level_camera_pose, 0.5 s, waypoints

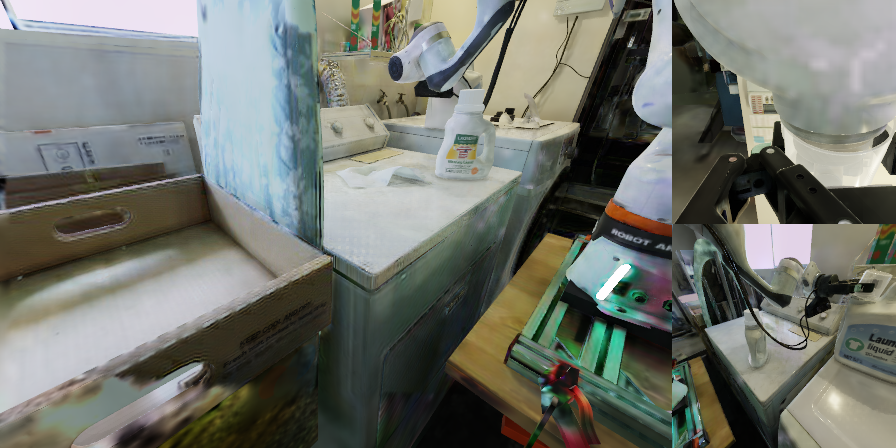R 448 -68 1146, 78 -9 61, -62 -2 79, 63. Camera 247, 0 46 89, 100 1 0
R612483537578491561438498579063

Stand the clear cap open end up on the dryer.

R616458536579492561439499579023
